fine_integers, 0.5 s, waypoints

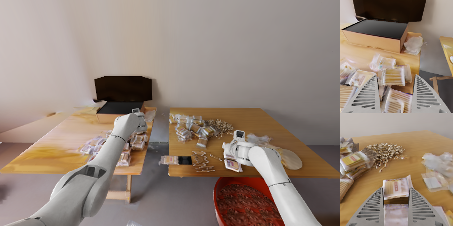R 673 -342 26, 74 -22 -64, -29 -96 -1, 67. L 800 247 80, 73 22 -64, 29 -96 0, 94. Base. Camera 42 27 634, 87 1 -50, 0 -100 0
67297,-34161,2620,27077,-4116,12779,6709,79958,24736,8007,-27131,-3960,-12641,9427,0,0,0

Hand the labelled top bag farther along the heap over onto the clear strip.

67260,-34319,2246,27120,-4018,12718,4834,79999,25083,7905,-27076,-3941,-12629,9620,-59,1,0
